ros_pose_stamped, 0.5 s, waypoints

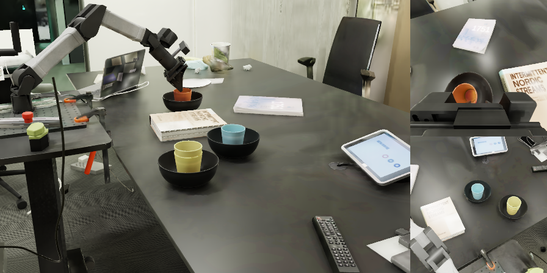R 567 235 114, 68 3 -73, -8 -99 -11, 36. Camera 246 -1440 556, 23 90 -36, 97 -25 0
pose: {position: {x: 0.5671, y: 0.2350, z: 0.1138}, orientation: {x: -0.928, y: 0.060, z: -0.365, w: 0.038}}
gripper: {position: 0.0364}

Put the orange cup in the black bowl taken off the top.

pose: {position: {x: 0.5301, y: 0.2191, z: 0.1883}, orientation: {x: -0.920, y: 0.064, z: -0.383, w: 0.049}}
gripper: {position: 0.0599}
